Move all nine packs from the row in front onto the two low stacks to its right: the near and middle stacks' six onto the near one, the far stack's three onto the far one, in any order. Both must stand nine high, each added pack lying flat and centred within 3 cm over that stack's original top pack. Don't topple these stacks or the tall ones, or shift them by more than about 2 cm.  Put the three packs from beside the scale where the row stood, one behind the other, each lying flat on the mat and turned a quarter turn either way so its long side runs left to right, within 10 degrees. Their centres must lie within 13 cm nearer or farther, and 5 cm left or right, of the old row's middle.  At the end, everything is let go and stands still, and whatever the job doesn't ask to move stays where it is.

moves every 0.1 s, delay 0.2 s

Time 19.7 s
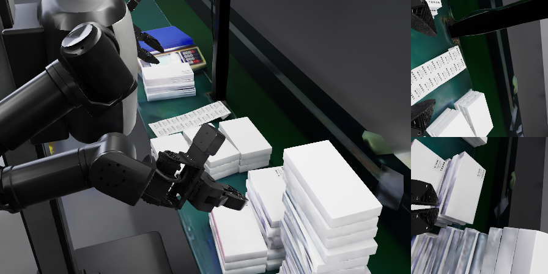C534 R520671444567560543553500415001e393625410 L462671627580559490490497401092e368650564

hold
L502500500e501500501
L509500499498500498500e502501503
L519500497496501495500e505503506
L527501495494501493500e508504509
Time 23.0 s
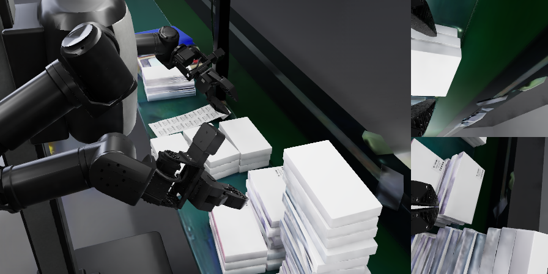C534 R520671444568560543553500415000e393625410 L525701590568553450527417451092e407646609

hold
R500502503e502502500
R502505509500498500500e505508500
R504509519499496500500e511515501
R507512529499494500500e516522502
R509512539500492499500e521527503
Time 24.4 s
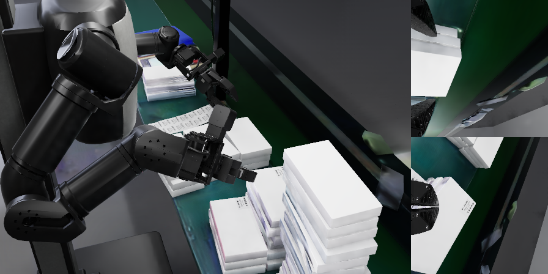C534 R528680478560561551572485432000e414647414 L524701590568553450528417451092e407646609

R503493524498495496500e518510505
R502495514499497497500e510505503
R501498506e505503501
R501498502
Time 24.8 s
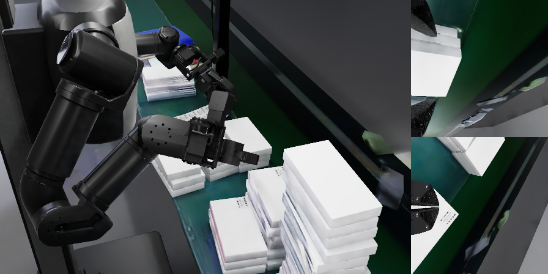C534 R530677490560560553576478439000e421652416 L524701590568553449528417451092e407646609

hold
hold
hold
R502502503e504502501
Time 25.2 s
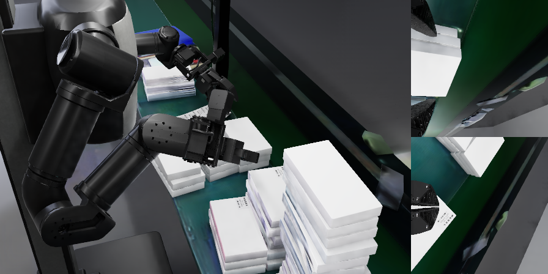C534 R530677490560560553576477440000e423653417 L524701590568553449528417451092e407646609

R508508511497498498500e511506504
R515517522494495495500e520510507
R518523536492490492500e527512509
R519528545488487489500e534513511
R517531553485484487500e540512513
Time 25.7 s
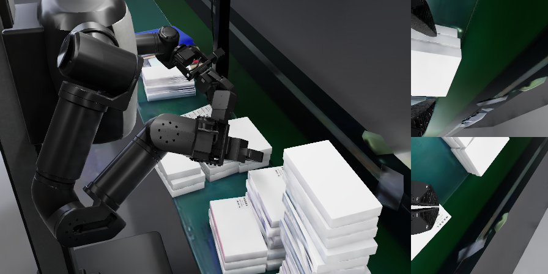C534 R535682497561560553578469445000e429655419 L524701590568553449528417451092e407646609

R512531559483481484500e543510514
R507532558480479482500e543507514
R502532554479478482500e542504514
R499530547480478482500e538502512
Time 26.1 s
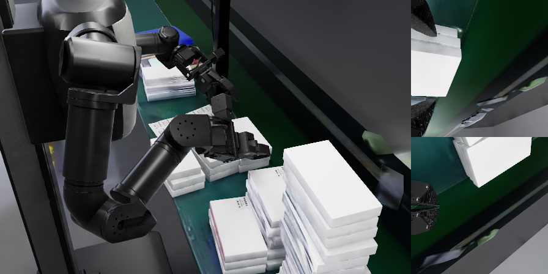C534 R542694517561559553578442475000e444660423 L524701590568553449528417451092e407646609

R498527536482481483500e532499509
R498522524485485487500e525498507
R498513514491491492500e515499504
R500505505497497497500e506499502
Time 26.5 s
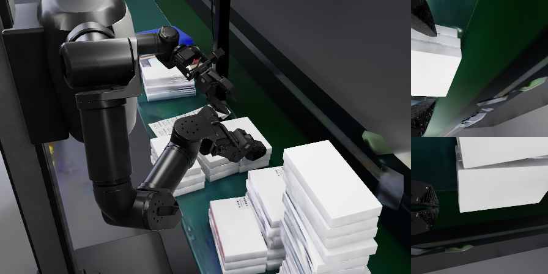C534 R542706534560559554562423515000e457661427 L524701590568553449528417451092e407646609

hold
hold
hold
hold
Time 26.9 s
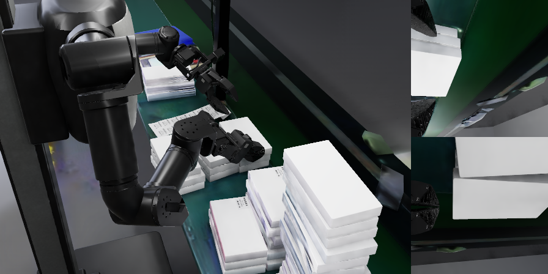C534 R541708537560559554558421522000e461660429 L524701590568553449528417451092e407646609

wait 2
R500506501500500500507 L500506499
R499511502 L499512498
R498514502 L500515497
R497514503 L500515496
R497514503 L500515497
R496514503 L500514497
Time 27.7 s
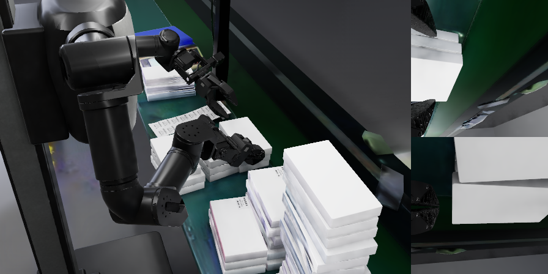C534 R542712537561558554557421522000e460661429 L524706589568553449527418450092e407646608

R496515503 L501514497
R497510502 L501509497
R497509503 L501509496500501500495
R497511504 L502511496500501500495
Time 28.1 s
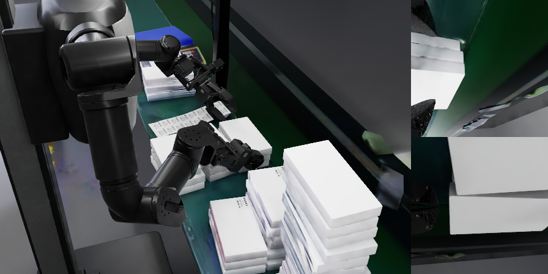C534 R541717538561559554557421522000e460661431 L524711589568553449528418450092e408647607

R496514504 L503513494
R497514504 L503514494
R497512504 L502513494
R497509506 L502507493
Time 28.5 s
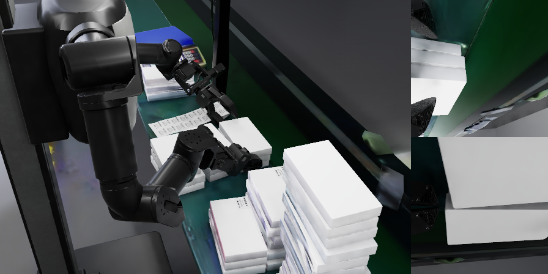C534 R540722539560559554557421522000e459662433 L524716587567553449527418450088e410648606

R496507510 L503502491
R495503512 L504501491
R495500511 L503501490
R496499511e506500506 L503501491
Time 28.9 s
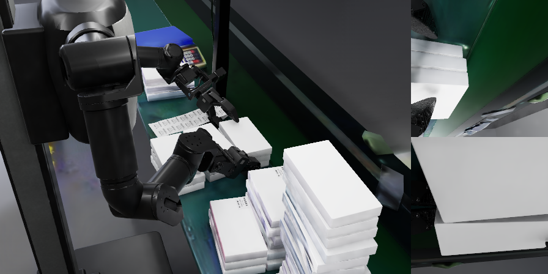C534 R540726541560559554558421522000e459662435 L525718585567553449527418450088e411649605

R495500512e507500507 L503501491
R495499510 L501501494500500500495
R494498508 L500500494499500499495
R493498508 L500499495499500499495
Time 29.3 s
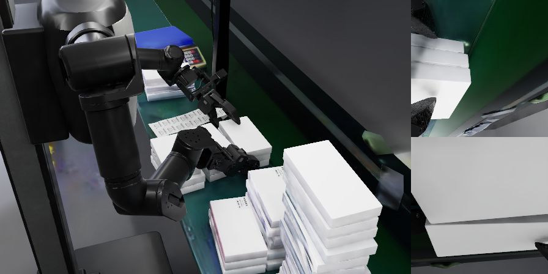C534 R539726543561559553557421522000e461662438 L526719583567554450528418450088e411650604

R493498508 L500498494499500500507
R497493507 L503493493
R501488507 L507489493
R504485507 L509486493
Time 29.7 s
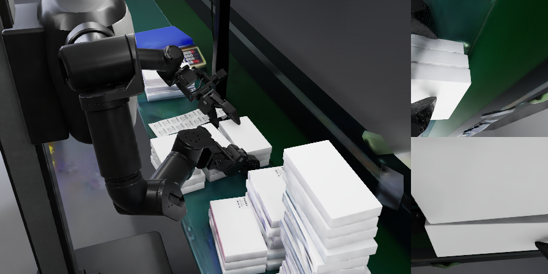C534 R539726543561559552557421522000e461662438 L526719583568554450528418449087e411650604

R503482505e510497496 L508484492
R500481503e509497493 L505482490
R498481503 L503482489
R498482503 L502483489
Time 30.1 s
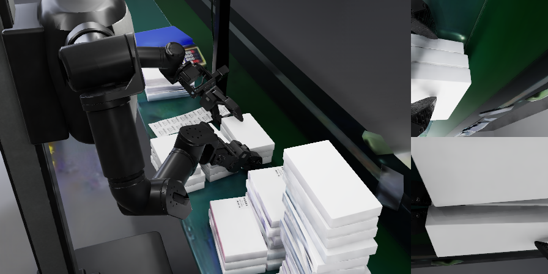C534 R541722543561560552558422522000e463662437 L528715583568555451529419449087e412650604

R497485504 L502486490
R497490505 L501491492
R497494506 L501495492
R497496506 L500497492
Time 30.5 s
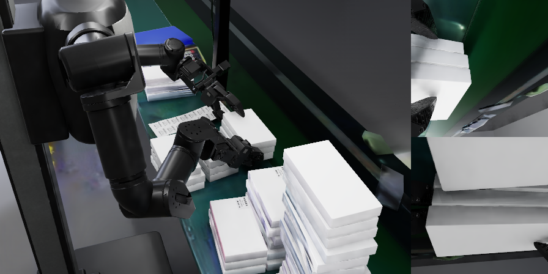C534 R542717542561560552558422522000e465661434 L529710582568555451528419449087e411650604

R497496506 L500497492
R496496506 L500497492
R496496506 L500497492
R497496506 L500497492
R497496507 L500497492
R496496507 L500497493
R496496506 L501497493
R496496506 L501497493
R496496507 L500497493
R496496507 L500497492
R498492503 L502492489
R500487499 L504488485
R502484497 L506485483
R502485497 L506486483
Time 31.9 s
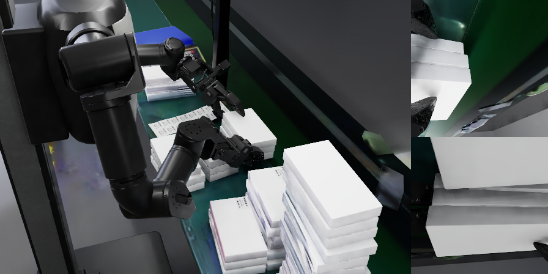C534 R542716541561560552558422522000e465660433 L529709581568555451529419449087e411651603

R501485498 L505486484
R501485498 L505485484
R501485498 L506485484
R500486499 L505487485
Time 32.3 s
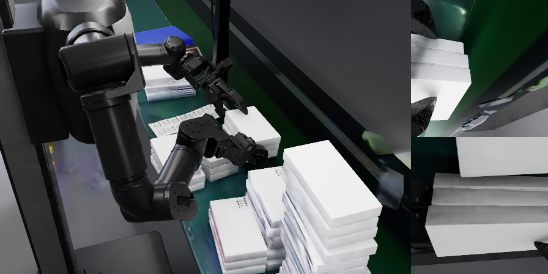C534 R544711537561560552558421522000e466659429 L531705577568555451529419449087e411652602

R500486499 L505487485
R500486498 L506486485
R500485498 L506485484
R500485498 L506485484
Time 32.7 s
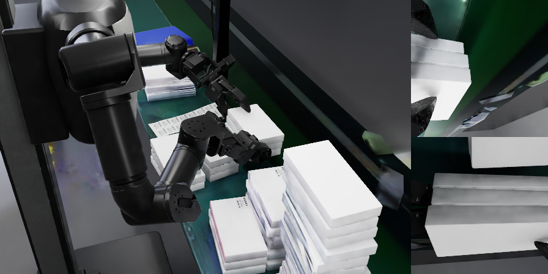C534 R546707534561560552558421522000e467658426 L533701574568555451529419449087e412652601

R500485498 L506485484
R501485498 L506485484
R501485497 L505485483
R500487498 L504487484
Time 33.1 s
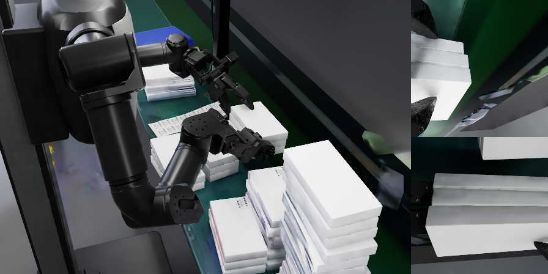C534 R548703530561560552558421522000e468656423 L535696570568555451529419449087e413653600

R500487498 L505487484
R500486498 L505486484
R500485497 L505485484
R500485498 L505485484
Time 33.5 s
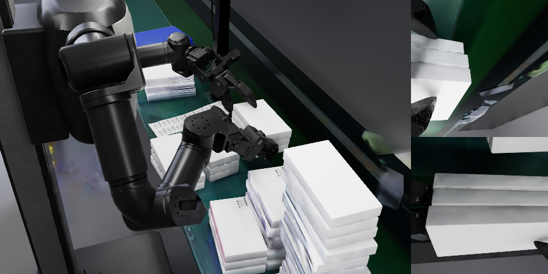C534 R550699527561560552558421522000e469655420 L537693567568555451529419449087e414654599

R500486497 L505486483
R501486497 L505486483
R501486498 L505485483
R500486499 L504486485
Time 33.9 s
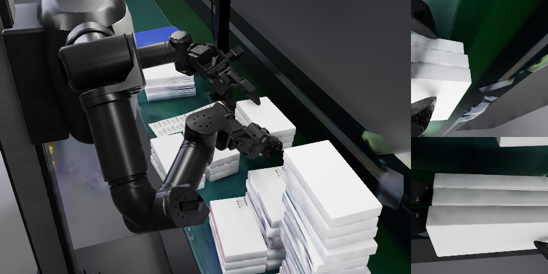C534 R552694523561560552558421522000e470653416 L539688563568555451529419449087e416655597

R499486498 L504486484
R499487497 L504487483
R500486497 L505486483
R500486497 L504486483
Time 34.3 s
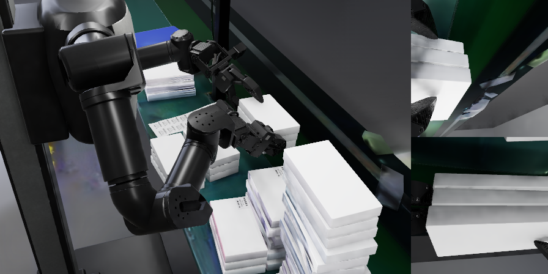C534 R554690520561560552558421522000e471651413 L541684560568554451529419449087e418655596

R500486497 L504486483
R499487497 L504486482
R499486497 L504486482
R499487498 L504487484
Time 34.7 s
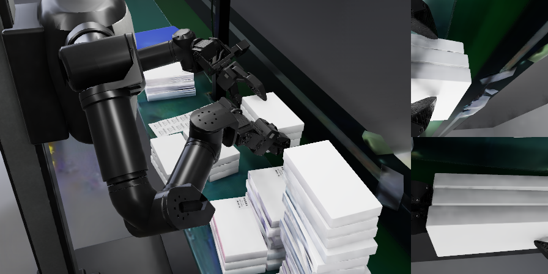C534 R556686516561560552558421522000e472648410 L543680556568554451529419449087e420656594

R497491496 L502490482498503499500
R495493494501499500500 L500493480498503499500
R494495492 L500494478499503499500
R494495491501500500500 L500494477
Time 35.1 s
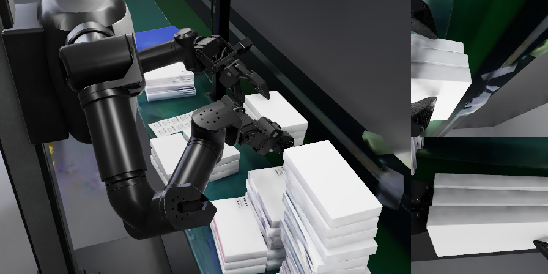C534 R557683512561559552558421522000e472646406 L544677552568554450528418449087e422656593

R494494491 L500493477499503500500
R494494492 L499494478498503500500
R495493492501500500500 L500493478498502499500
R494495495 L500494481
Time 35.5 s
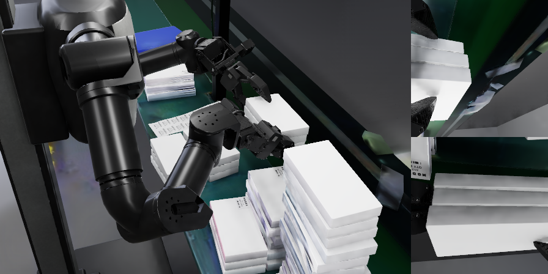C534 R556682506562560551558422521000e470643402 L544676547567555449527419448087e424657591

R493497495 L498496480498503499500
R492498493502499500500 L498497479498503500500
R493497492501500500500 L498497477499503500500
R492498492 L498496477499503499500
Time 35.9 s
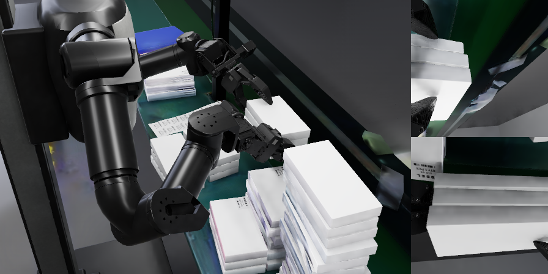C534 R556681501563560550559421520000e468640398 L545675541566554448526418449087e425658589

R492497493501500500500 L498496478498503499500
R492497492 L498497478498503499500
R492497492 L498496477498503499500e502500500
R493497494502499500500 L498496479498503500500e502499502
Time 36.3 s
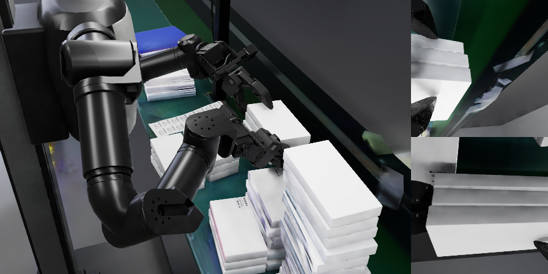C534 R555682495564560548559422519000e465636394 L544675535565554447525419448087e426659587

R493497495502500500500 L497496480499503499500
R492497494 L497496479499503499500
R492497492 L497496477498503499500
R493497492501499500500 L497496477498503500500
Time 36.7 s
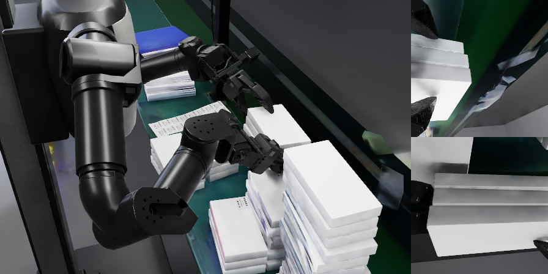C534 R554682489565559547560421517000e463632390 L544676530564554445524419447087e427659586

R493497493501500500500 L497496478498503500500
R493497493 L498496478499503499500e504499501
R492498492501500500500 L498496477e504498502
R492497495 L497496479499503499500
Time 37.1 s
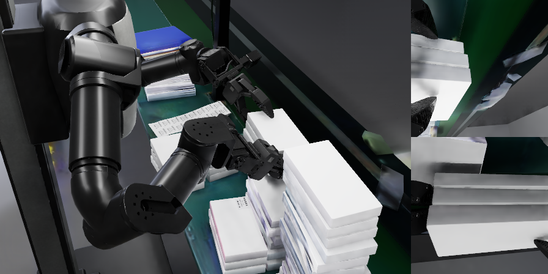C534 R553682483566559546560421516000e460628386 L544676524563554444523418447087e428659584

R492497495 L497496480498503500500
R493497494501499500500 L497495479498503500500
R493497493 L497496478498503499500
R492497493501499500500 L498496478498503499500
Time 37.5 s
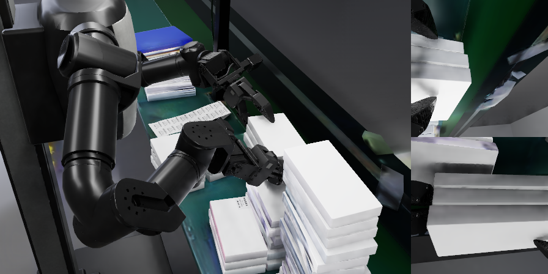C534 R552682478567559545560421515000e458623383 L544676520562554443522419446087e429659584

R492497493501500499500 L498496478498503500500e505498501
R492498493 L498496478e506497503
R492498494 L496496479499503499500
R493498495501499501500 L496496479499503499500
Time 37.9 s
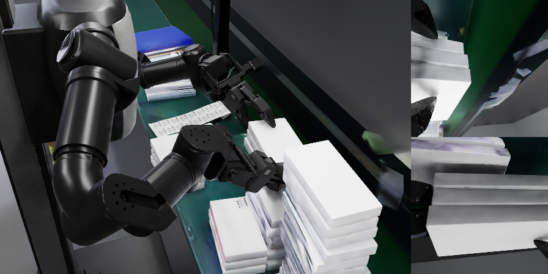C534 R551682471568559543560421513000e454619380 L544676513560554442522418446087e431659583

R494497495 L497495480498503499500
R495496497501499500500 L497495481498502500500
R494497498 L497496483e505498502
R494498499501499500500 L497496483498502499500e506497505
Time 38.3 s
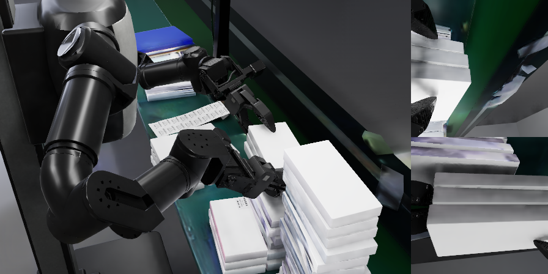C534 R550682466568560542561421513000e450616379 L543676508559554441520419446087e432659583

R494498500 L496496484499504499500
R494497501 L497495485499503500500
R495497501501499500500 L497495486
R496497501 L497496486
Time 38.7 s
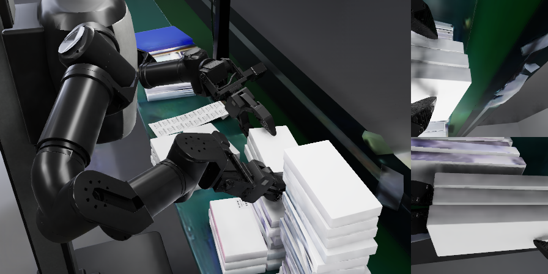C534 R549683463569560541561422512000e446616379 L543677505559554440520419445087e434658583

R495497503 L497496487
R495497504 L497496488e504497504
R495497504 L497496488498502499500e504496506
R496497504 L496495489498503499500
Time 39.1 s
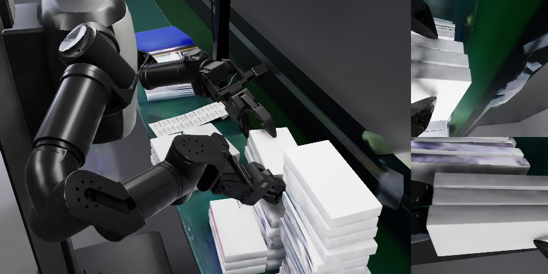C534 R548683461569560540561422511000e444615379 L543677503558555440519419445087e434658582

R496497504 L496495489
R495498504501499500500 L497495489
R496498503 L497495488
R496497504 L498495488
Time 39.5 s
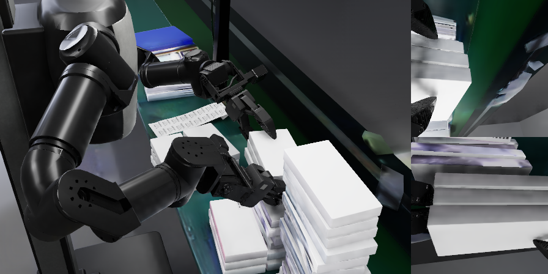C534 R548683459569560540561422511000e442615379 L543677501558554439519418445087e435657584

R496497504 L498495489e505497503
R495497504 L497496489499502500500e506496504
R495498504 L496495489499503499500
R496498504 L497495489
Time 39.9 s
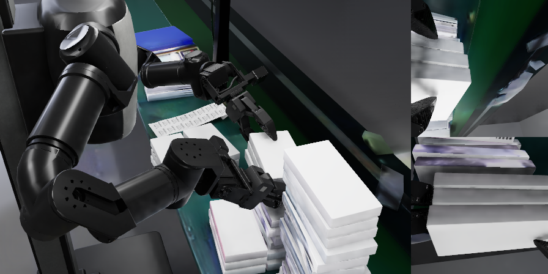C534 R548683457570560540561422511000e440615379 L543677499558554439519418445087e436657584

R496498505 L497496490
R497497507 L498495491
R497497507 L498495492
R497497508 L498495492
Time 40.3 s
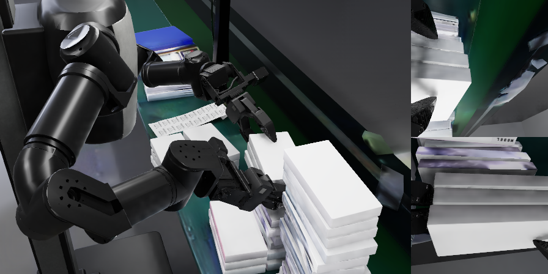C534 R547683456570560540561422511000e439615379 L543677498557554439518419445087e437656585

R497497508 L497495492
R497497508 L497495492
R497497508 L497494492
R497497508 L497494492
R497497508 L497495492
R497497508 L497495492
R497497508 L497494492
R497497508 L497494492
R497497508 L497495492
R497497508 L497495492
R500502507 L500499491
R503507506502498499500 L503504491
R504509506502498499500 L504506490499501500500
R501508507 L501504491
R499505507 L499502492
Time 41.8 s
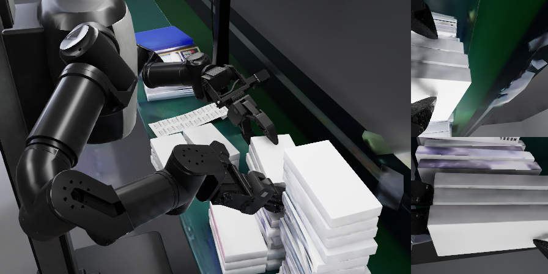C534 R549685456570559540561421510000e440615379 L544679498557554439518419445087e438656584

R497504508 L498502493
R497504508 L497503493e501498505
R498502505 L498501494e503497506
R499499503 L499500495
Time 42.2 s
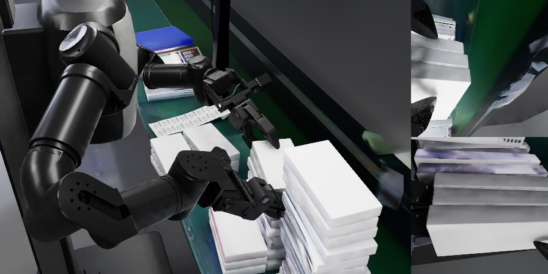C534 R549689455570559540561421510000e442616379 L545682497558555439518419444087e438656583

R499499500 L500500496499501500514
R500500497 L500500497499501500505
R496496497 L500500497
R491492497
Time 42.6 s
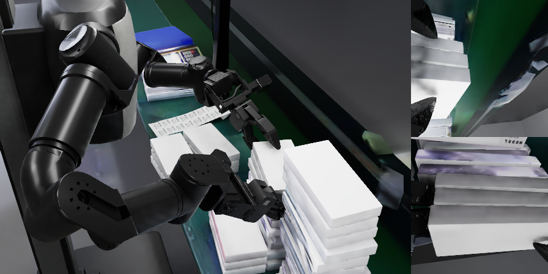C534 R550689455569559542560421510000e441616379 L545682497558554438517418445089e439655585

R489491496
R489491496
R489491496 Le502497505
R489492496 Le503497505
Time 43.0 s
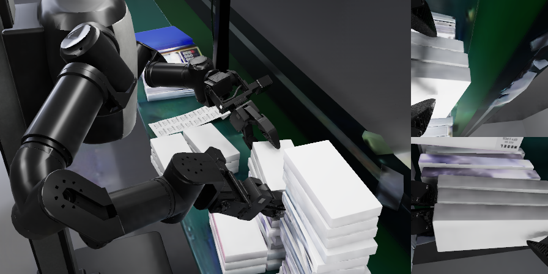C534 R546686455569558543560421510000e437614379 L545682496557553438517418446092e440655585

R489491497
R490492496
R490492496500500501500 L500500500
R489492496
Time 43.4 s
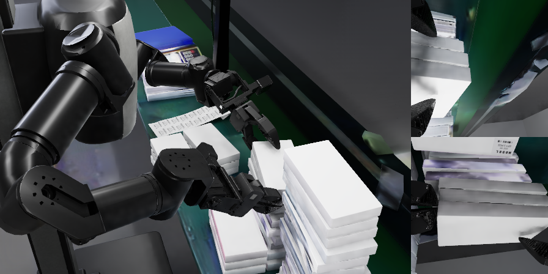C534 R541683454569558543560421510000e430612379 L545682496557553437517418446092e440655586

R489491496499500501500
R489491496 L499500499
R490491496499500502500
R489492495 L500500498
